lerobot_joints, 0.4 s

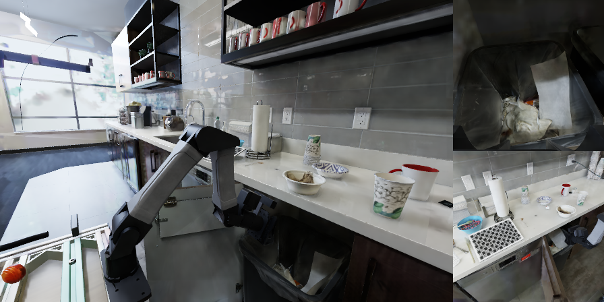R joints -7 133 48 54 0 0, 464 -59 -180, 85 -11 -51, -13 -99 0, 46. Camera -48 -425 290, 63 75 -22, 77 -64 2
{"j1.pos": -7.1, "j2.pos": 132.8, "j3.pos": 47.8, "j4.pos": 54.3, "j5.pos": 0.3, "j6.pos": 0.1, "grip.pos": 62}

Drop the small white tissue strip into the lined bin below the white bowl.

{"j1.pos": -7.2, "j2.pos": 133.4, "j3.pos": 47.0, "j4.pos": 52.6, "j5.pos": 0.3, "j6.pos": 0.1, "grip.pos": 62}
